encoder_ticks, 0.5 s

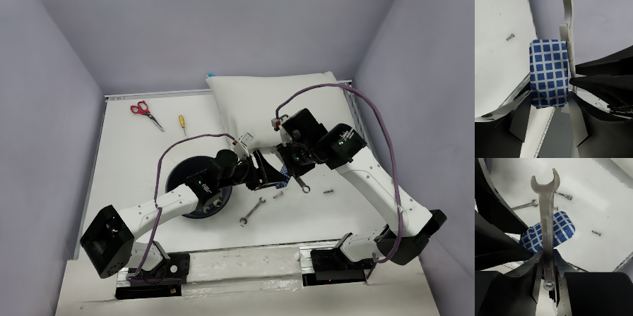R joints 39 83 98 -79 3 7, 222 -124 265, 36 23 -90, 52 -85 0, 14. L joints -51 81 52 13 20 -70, 209 -83 230, 31 -91 -27, -13 -32 94, 51. Camera -111 41 969, 47 -1 -88, -3 -100 -1
2493,2993,3162,1147,2083,2131,14,1472,2973,2634,2192,2276,1246,51

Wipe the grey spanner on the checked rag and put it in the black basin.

2492,2993,3162,1125,2077,2127,0,1559,2953,2640,2192,2264,1234,12
